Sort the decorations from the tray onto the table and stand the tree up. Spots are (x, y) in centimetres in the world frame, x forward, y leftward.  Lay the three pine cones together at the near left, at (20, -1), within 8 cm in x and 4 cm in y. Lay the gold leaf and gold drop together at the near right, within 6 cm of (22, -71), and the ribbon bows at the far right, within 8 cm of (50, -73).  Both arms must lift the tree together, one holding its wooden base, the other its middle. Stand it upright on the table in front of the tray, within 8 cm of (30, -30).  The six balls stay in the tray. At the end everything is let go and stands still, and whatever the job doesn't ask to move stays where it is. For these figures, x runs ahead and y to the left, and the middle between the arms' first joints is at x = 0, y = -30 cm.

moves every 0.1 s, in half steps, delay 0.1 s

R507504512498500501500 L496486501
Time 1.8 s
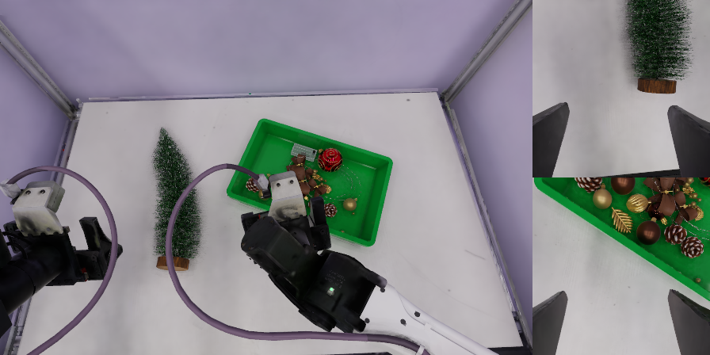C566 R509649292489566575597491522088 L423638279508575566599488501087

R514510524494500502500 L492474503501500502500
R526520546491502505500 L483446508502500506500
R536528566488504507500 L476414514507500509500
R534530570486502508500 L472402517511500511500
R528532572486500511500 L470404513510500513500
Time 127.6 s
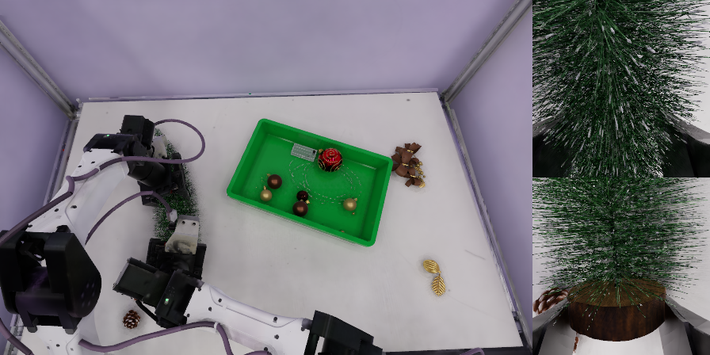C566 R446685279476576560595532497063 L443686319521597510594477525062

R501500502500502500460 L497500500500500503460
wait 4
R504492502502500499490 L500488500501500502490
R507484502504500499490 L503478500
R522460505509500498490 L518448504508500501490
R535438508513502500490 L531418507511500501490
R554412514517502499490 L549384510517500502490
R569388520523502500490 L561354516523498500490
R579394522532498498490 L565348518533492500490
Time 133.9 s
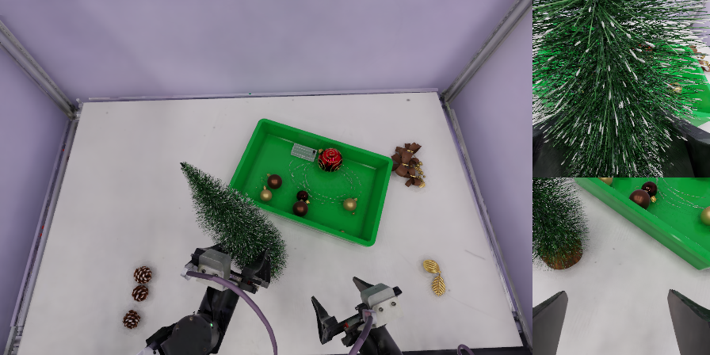C566 R534657264461529587592505539087 L494647286536496593590473465062

R511532494497498490500 L487478500516496495490
R509530495497498490500 L487484503512494496490
R509530495498498491500 L488492501509496498490
R509528495497498492500 L488494501508496497490
R509528495497498492500 L488500501506496498490
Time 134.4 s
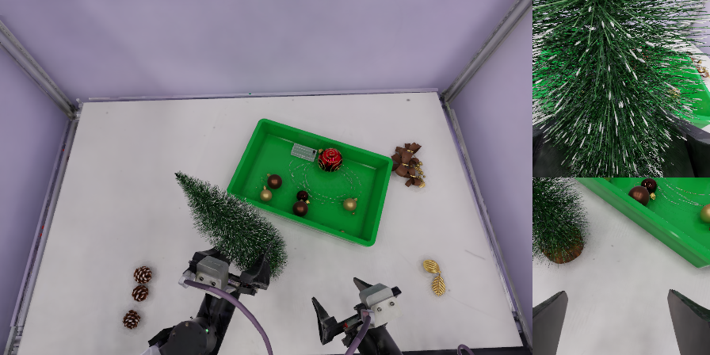C566 R534658264461530587592504540087 L494647285536489593589474463062

R509528495497498492500 L488504501506496498490
R508528497497498492500 L488504501504494499490
R508526497498498494500 L488502501504496502490
R508526497498498494500 L486502501502496503490
R508526497498498494500 L487502500501496504490
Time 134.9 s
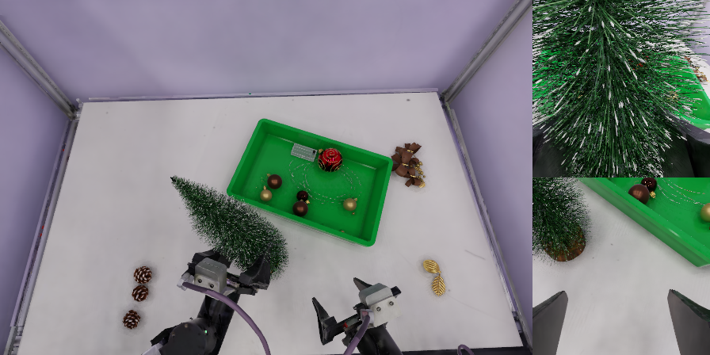C566 R534658263461531587592504540087 L494647285535487593588472463062

R508522497498498494500 L488502501501496504490
R508522497 L488502501501496504490
R508522497 L488502501501496504490
R506522498 L488502501501496504490
R506522498 L488502501501496504490
R506522498 L488502501501496504490
R506522498 L488502501501496504490
R506522498 L488502501
R506518498 L491502502
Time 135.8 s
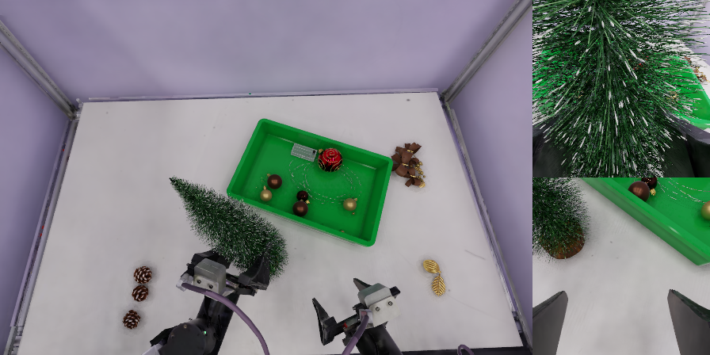C566 R534659263461532586591503540087 L494647285535487593588472462062

R503510498 L494502502
L494502502
L494502502
L494502502
L494502502
L494502502
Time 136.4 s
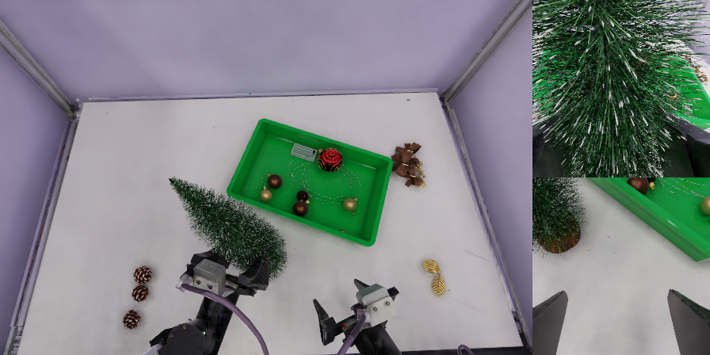C566 R535662263461533586591501541087 L493647285535486593589473462062

L494502502
L496502501
L498502501
hold
L498502501
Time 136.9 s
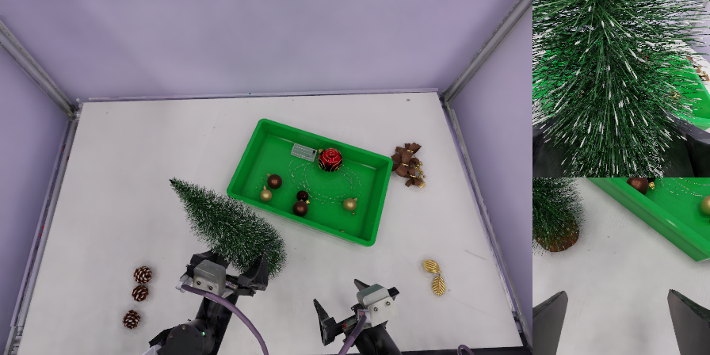C566 R535662263461533586591501541087 L493647285535486593589474463062

hold
L498502501500498500527
L498504501500498500527
L498502501500498500525
L502494503
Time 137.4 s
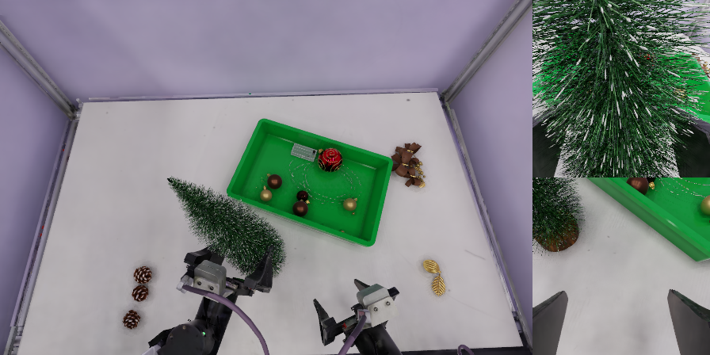C566 R535662263461533586591501541087 L492649285534488593590476464086

L505490503501502492500
L507488502501502492500
L508488501501502492500
L510486500503504490500
L508484501503502490500
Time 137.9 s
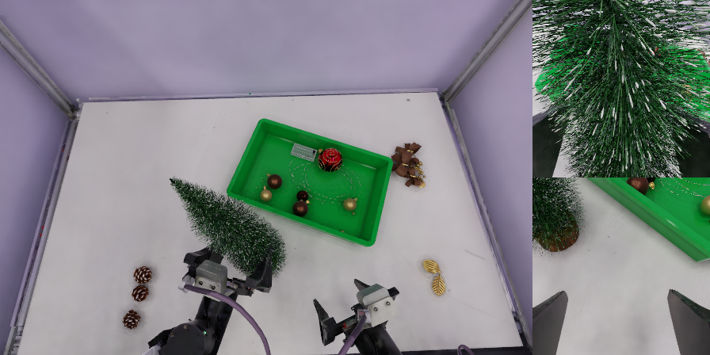C566 R535662263461533586591501541087 L492650285533489594591478465087

L501482489501502489500
L499480476501504489500
L491478456503504488500
L491470443504504486500
L489466435504502486500
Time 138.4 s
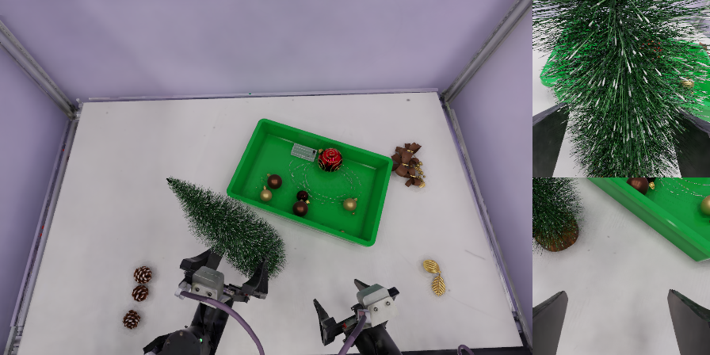C566 R535662263461533586591501541087 L490651281534491594591479465087

L485462436502500486500
L488466456502500486500
L487472464495498491500
L491484469489498496500
L494488464486500498500
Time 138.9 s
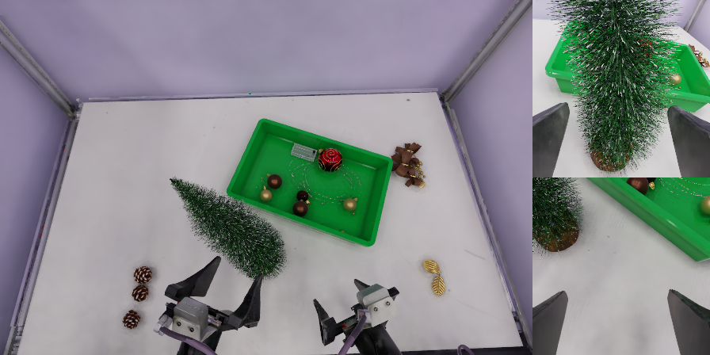C566 R535662263461533586591501541087 L486646271534489593591477465087

L496492465486500498500
L497502474484500500500
L503508485487500500500
L506502488488500497500
L509492485489502493500
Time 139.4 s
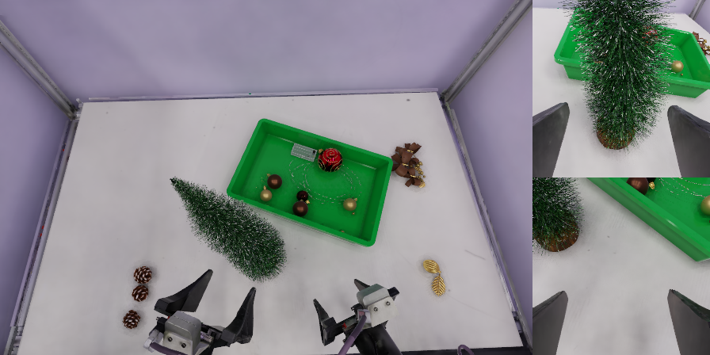C566 R535662263461533586591501541087 L483646265534496594592479466087

L511482481490502490500
L511472481492502486500
L512470486493502485500
L515472490495500484500
L518472496495500484500
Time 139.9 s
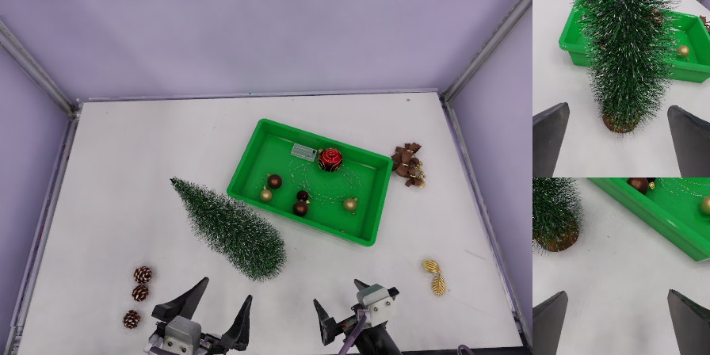C566 R535662263461533586591501541087 L482648262534502594593482467087

L520468500496502482500
L520464500498502481500
L520462500500502480500
L520460500500502477500
L521460501500502477500
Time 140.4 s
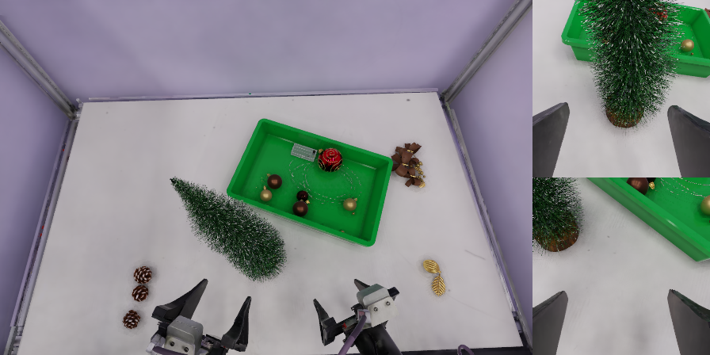C566 R535662263461533586591501541087 L481649262533505594593484468087

L521460501500502477500
L521460501500502477500
L521460501500502477500
L521460501500502477500
L520464500500502480500
L514478499500502487500
L509490498501502492500
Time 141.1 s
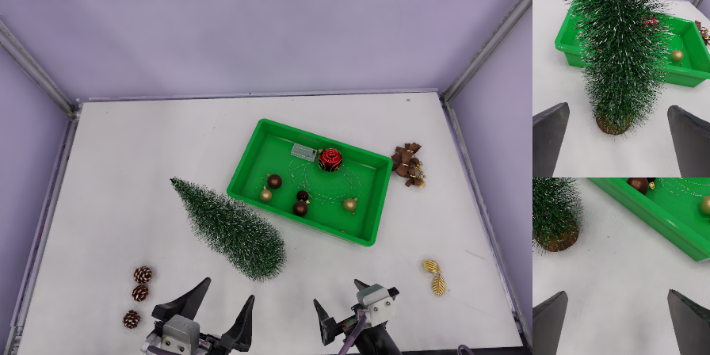C566 R535662263461533586591501541087 L483645262533502594592477468087

L506496498
L505494496
L505494496
L505494496
L503496498
L503496498
L503496498
L503496498
L503496498
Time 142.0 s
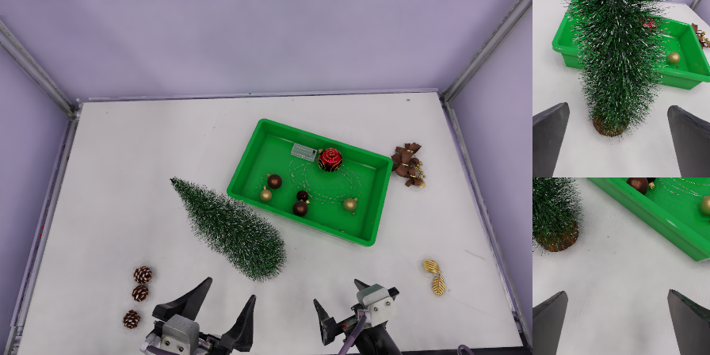C566 R535662263461533586591501541087 L484644262534502594592476468087

L503498498
hold
hold
L500504500
L499504498
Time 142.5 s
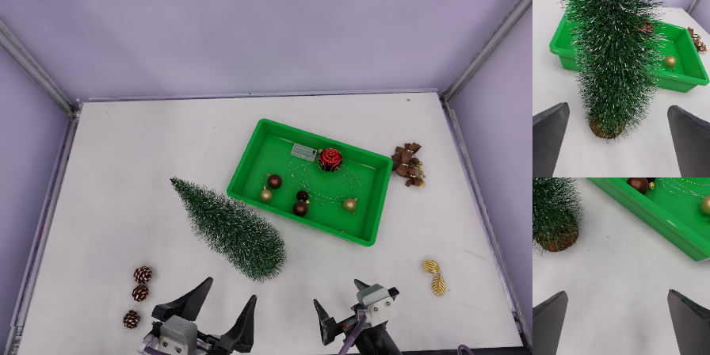C566 R535662263461533586591501541087 L484643262534501594591474468087

L499504498
L499506498
L499504498
L499504498
L500504500
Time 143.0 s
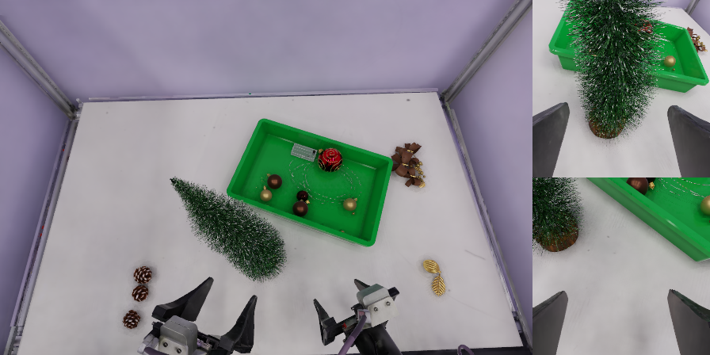C566 R535662263461533586591501541087 L484643262534500594591474467087

L500504500
L498504501
L497504500
L497504500
L497504500
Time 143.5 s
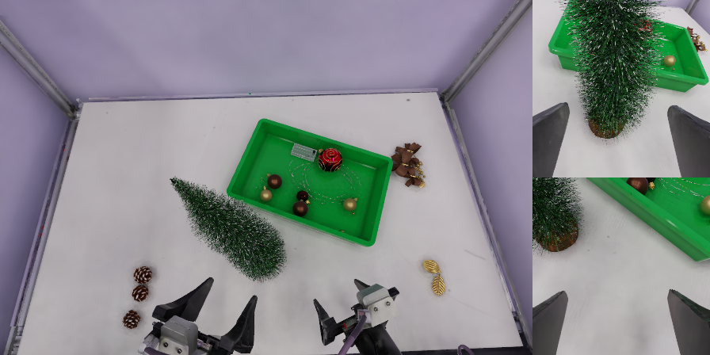C566 R535662263461533586591501541087 L484643262534501594591474467087

L497504500
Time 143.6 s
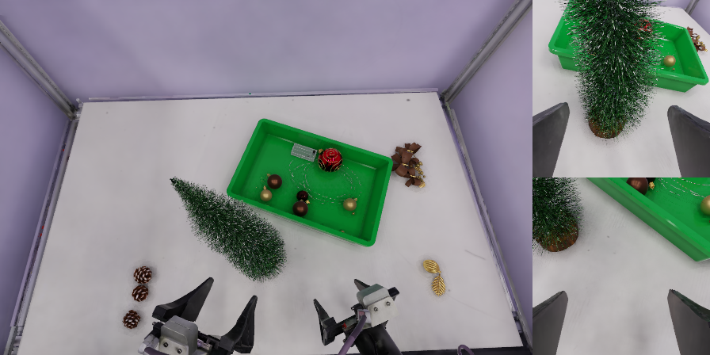C566 R535662263461533586591501541087 L484643262534501594591474467087

done
